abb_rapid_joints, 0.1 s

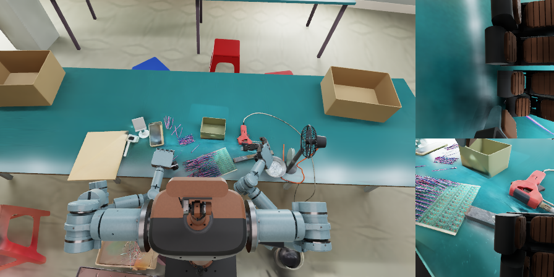R joints 107 -102 46 87 -61 -86 -66, 468 -273 122, 31 75 -58, -46 65 61, 144, tips -79 -43 124, -125 -203 92, -100 -217 86, -14 -82 62, 5 -92 53. L joints -114 -75 -9 75 -114 62 -104, 443 185 2, -3 3 -100, 96 26 -2, 0, tips -72 87 95, -66 99 98, -38 89 79, -12 83 62, 8 92 54. Camera -156 -18 1219, 53 -1 -85, 0 -100 2
T_ROB_R: MoveAbsJ [107.3,-102.1,46.5,86.8,-61.2,-86.5,-65.7], vmax, fine, tool0;
T_ROB_R: g_MoveTo 144.2;
T_ROB_R: Set_thumb [-78.9,-42.7,123.7];
T_ROB_R: Set_index [-124.8,-203.0,92.5];
T_ROB_R: Set_middle [-100.3,-216.7,86.3];
T_ROB_R: Set_ring [-14.1,-81.5,61.8];
T_ROB_R: Set_little [5.5,-91.8,52.8];
T_ROB_L: MoveAbsJ [-114.5,-74.8,-9.1,75.5,-113.5,62.4,-104.4], vmax, fine, tool0;
T_ROB_L: g_MoveTo 0.0;
T_ROB_L: Set_thumb [-71.9,87.5,94.7];
T_ROB_L: Set_index [-65.9,98.7,98.0];
T_ROB_L: Set_middle [-37.9,89.1,78.6];
T_ROB_L: Set_ring [-12.0,82.5,62.0];
T_ROB_L: Set_little [8.3,92.2,53.9];

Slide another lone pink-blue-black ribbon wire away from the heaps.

T_ROB_R: MoveAbsJ [108.1,-102.1,46.7,86.7,-61.0,-86.7,-66.2], vmax, fine, tool0;
T_ROB_R: g_MoveTo 144.7;
T_ROB_R: Set_thumb [-78.7,-42.7,123.7];
T_ROB_R: Set_index [-124.9,-203.1,92.4];
T_ROB_R: Set_middle [-100.5,-217.0,85.9];
T_ROB_R: Set_ring [-14.1,-81.5,61.7];
T_ROB_R: Set_little [5.5,-91.8,52.7];
T_ROB_L: MoveAbsJ [-113.5,-73.5,-8.6,77.3,-113.3,63.6,-104.2], vmax, fine, tool0;
T_ROB_L: Set_thumb [-71.6,87.3,94.7];
T_ROB_L: Set_index [-65.8,98.3,97.8];
T_ROB_L: Set_middle [-37.9,89.2,78.7];
T_ROB_L: Set_ring [-12.0,82.1,61.1];
T_ROB_L: Set_little [8.3,92.1,53.7];
